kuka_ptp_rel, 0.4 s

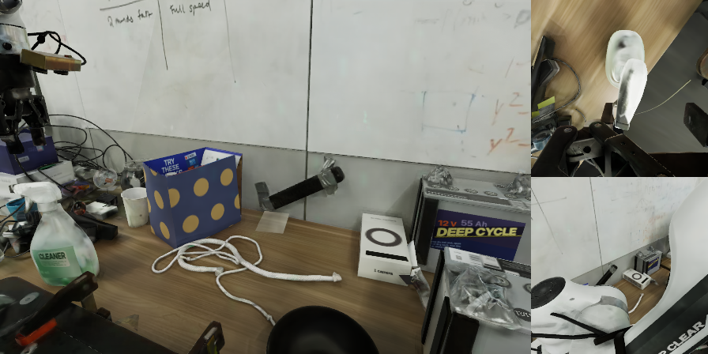R joints 11 3 42 -133 -3 135 -70, 304 405 336, -2 -1 -100, -82 -57 2, 66. Camera 22 -267 468, 84 42 -35, 44 -90 -2

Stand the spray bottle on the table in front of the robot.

PTP_REL {A1 2.80, A2 6.44, A3 -3.73, A4 -0.24, A5 -6.80, A6 5.10, A7 9.64}
GRIP(65.2)
